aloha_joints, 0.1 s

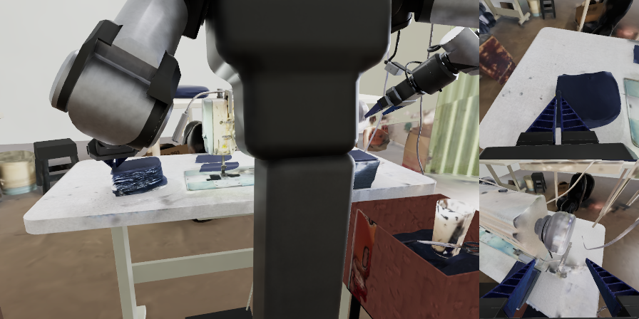R joints 54 -47 -43 -127 -111 46 -146, 245 -404 200, 75 34 -57, 41 -91 0, 103. L joints 41 20 13 -138 17 45 73, 258 403 80, 73 21 -65, 29 -96 0, 9. Camera -610 235 331, 94 -21 -28, -22 -98 0
[0.708, 0.350, 0.231, -2.410, 0.301, 0.792, 1.277, 0.09, 0.941, -0.818, -0.752, -2.213, -1.944, 0.808, -2.549, 1.00]

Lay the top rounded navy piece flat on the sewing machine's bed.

[0.775, 0.557, 0.319, -2.443, 0.557, 0.766, 1.294, 0.00, 0.941, -0.818, -0.752, -2.213, -1.944, 0.808, -2.549, 1.00]
